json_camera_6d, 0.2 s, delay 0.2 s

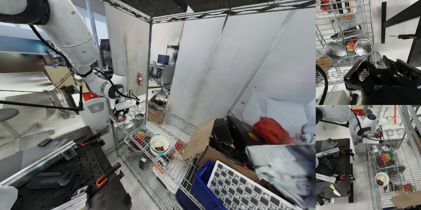R -303 102 720, -18 85 49, -73 22 -64, 52. Camera 576, 11 -86 -50
{"arm": {"position": [-0.303, 0.102, 0.720], "rotation": [0.656, 0.477, -0.585, -0.733, 0.221, -0.643], "gripper": 0.052}}

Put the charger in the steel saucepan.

{"arm": {"position": [-0.418, 0.121, 0.642], "rotation": [0.774, 0.539, -0.332, -0.535, 0.276, -0.799], "gripper": 0.063}}
